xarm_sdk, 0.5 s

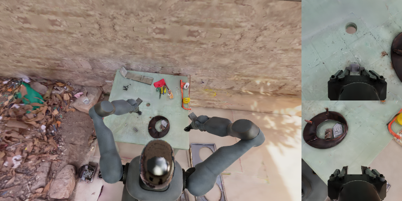R 435 -250 127, 19 17 -97, 68 -73 0, 39. L 581 174 17, 21 -15 -97, -57 -82 0, 25. Camera -87 25 1430, 51 4 -86, 10 -99 2
right.set_servo_cartesian([435.3, -249.7, 126.7, -180.0, -14.8, 42.7])
right.set_gripper_position(320)
left.set_servo_cartesian([581.2, 174.0, 16.8, 179.9, -14.9, -34.7])
left.set_gripper_position(210)

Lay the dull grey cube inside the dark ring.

right.set_servo_cartesian([435.5, -249.8, 126.7, -180.0, -14.8, 42.7])
right.set_gripper_position(314)
left.set_servo_cartesian([563.5, 150.1, 64.4, 180.0, -14.8, -36.2])
left.set_gripper_position(0)
